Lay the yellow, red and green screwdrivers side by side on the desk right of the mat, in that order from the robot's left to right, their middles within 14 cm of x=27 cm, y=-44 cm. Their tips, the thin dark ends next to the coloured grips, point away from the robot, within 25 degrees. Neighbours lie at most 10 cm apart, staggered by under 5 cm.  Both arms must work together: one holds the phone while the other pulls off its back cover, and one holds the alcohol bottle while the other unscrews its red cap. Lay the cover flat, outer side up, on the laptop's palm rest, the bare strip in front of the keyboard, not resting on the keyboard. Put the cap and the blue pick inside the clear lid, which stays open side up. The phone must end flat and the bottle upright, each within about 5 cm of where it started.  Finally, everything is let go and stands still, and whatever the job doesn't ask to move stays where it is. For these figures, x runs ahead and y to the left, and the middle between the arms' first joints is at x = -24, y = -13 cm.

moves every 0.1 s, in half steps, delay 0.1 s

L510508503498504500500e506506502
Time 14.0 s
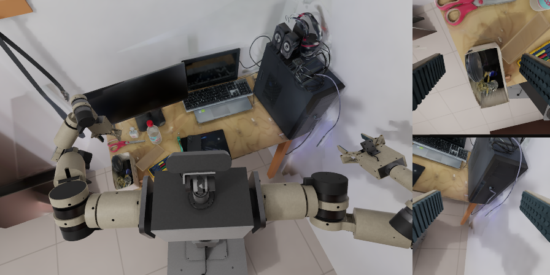C561 R628684350492562578587466536077e675682281 L387757389503600501600497505076e355722356

L536532506496514500500e526520509
L566562509494528500500e549540516
L594586509492540500500e573552518
L618600504492548500500e591560517
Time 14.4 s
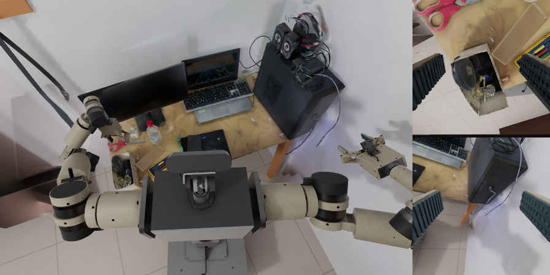C561 R628684350492562578587466536077e675682281 L398767391503600497599497489076e363728358

L636604495494554500500e608562509
L645598485498558502500e614558502
L647588477502560500500e615550492
L637570475504558498500e605542485
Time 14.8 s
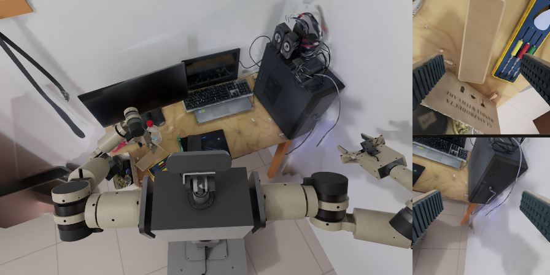C561 R628684350492562578587466536077e675682281 L428789390500600495585497448076e385740359

L621550476506550498500e591530483
L593532481508538498500e569520483
L555516485504522500500e541510488
L520506493500506500500e516502497
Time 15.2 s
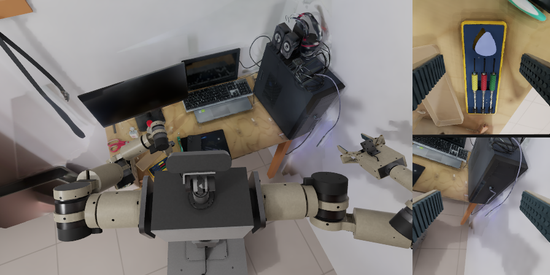C561 R628684350492562578587466536077e675682281 L451799386500600500563500423076e402747356

hold
hold
hold
hold
R500500500500500500460 L498500500500500500460
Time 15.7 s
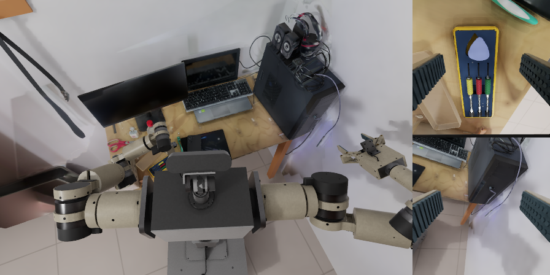C561 R628684350492562578587466536077e675682281 L453799386500600500562500421076e404747356

R500500500500500500460 L498500500500500500460
R500500500500500500460 L500500500500500500469
R500500500500500500473 L500500500500500500488
R500500500500500500488
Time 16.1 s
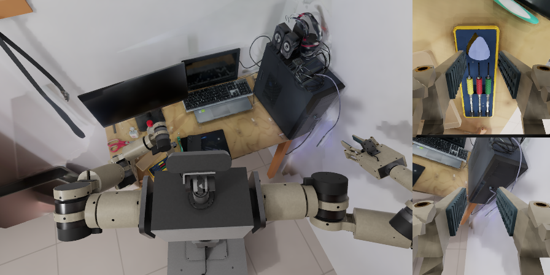C561 R628684350492562578587466536029e675682281 L453799386500600500562500422035e404747356

hold
hold
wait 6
L500510500500500500492
L498518502500500500492
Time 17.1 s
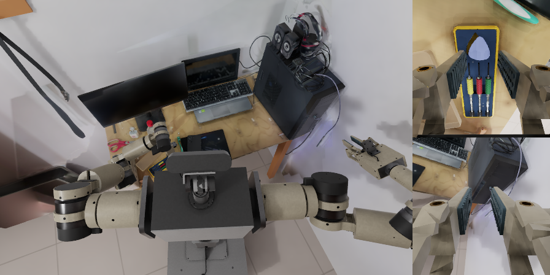C561 R628684350492562578587466536021e675682281 L453800386500600500562500422034e404747355

L496518502500500500495
L496516502e515522479
L496516502e521524475
L502514498
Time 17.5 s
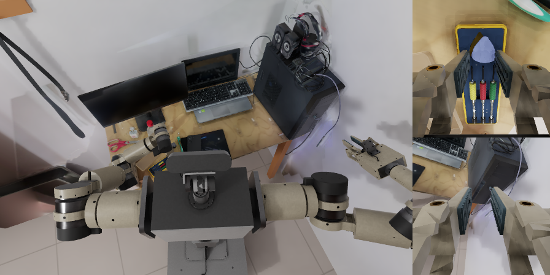C561 R628684350492562578587466536021e675682281 L452803387500600500562500422028e405750353

L500512500
L500510500
L500506500500500500473e510508491
L500502500500500500473e510508491
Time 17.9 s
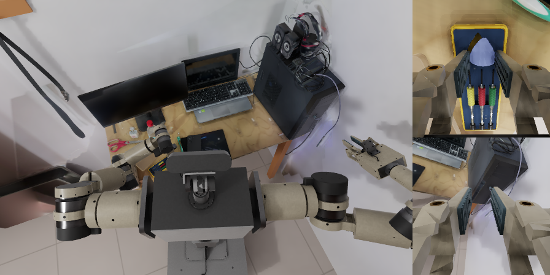C561 R628684350492562578587466536021e675682281 L452805386500600500562500422024e405752351

L500500500500500500480
L500500500500500500480
L498502502500500500480
hold
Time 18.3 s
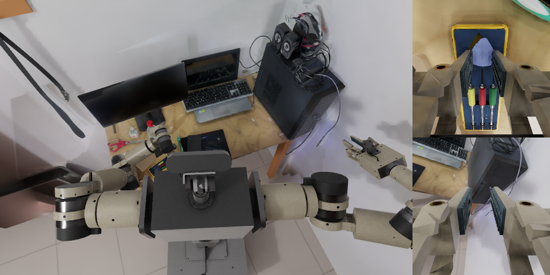C561 R628684350492562578587466536021e675682281 L452805387500600500562500422021e407753350

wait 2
L500488500
L500476498
L502472500
L502478500
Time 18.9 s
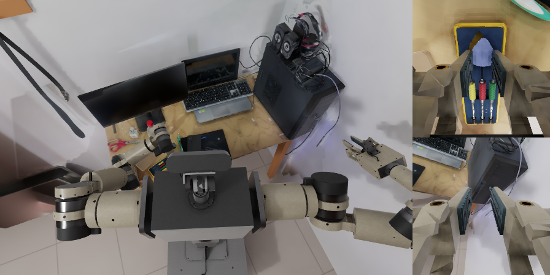C561 R628684350492562578587466536021e675682281 L451802386500600500562500422021e407752351

L502492500
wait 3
L498500500e500500500
L494500502500506500490e498502500
L488500505500514500490e494502498
